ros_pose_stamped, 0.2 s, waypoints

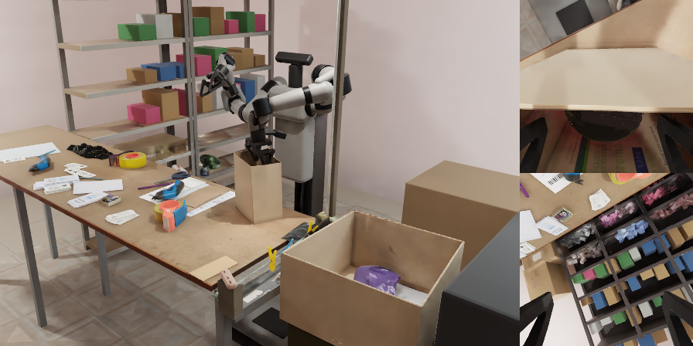R 278 -239 420, 78 2 -63, 27 89 38, 90. L 320 106 203, -13 4 -99, 39 92 -2, 89. Camera 1629 1280 800, -70 -63 -34, -67 74 0
right_pose: {position: {x: 0.2776, y: -0.2387, z: 0.4197}, orientation: {x: 0.210, y: 0.877, z: 0.114, w: 0.418}}
right_gripper: {position: 0.0895}
left_pose: {position: {x: 0.3204, y: 0.1063, z: 0.2025}, orientation: {x: -0.199, y: -0.978, z: -0.005, w: 0.065}}
left_gripper: {position: 0.0889}

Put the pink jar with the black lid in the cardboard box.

left_pose: {position: {x: 0.3222, y: 0.1080, z: 0.2837}, orientation: {x: -0.205, y: -0.977, z: -0.015, w: 0.061}}
left_gripper: {position: 0.0894}
